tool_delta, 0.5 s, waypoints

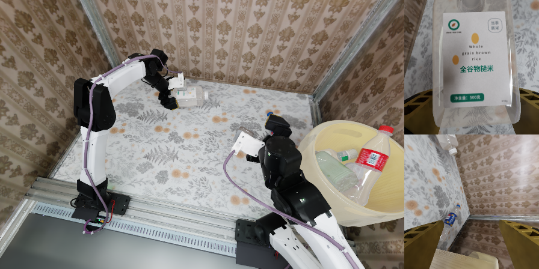R 188 474 313, 8 31 95, 26 -92 28, 93. L -113 632 598, 52 85 6, 3 5 -100, 84. Camera 751, 0 84 54, 100 0 0

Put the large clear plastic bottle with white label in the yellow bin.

R558460547469525468501 L595593481490506525459
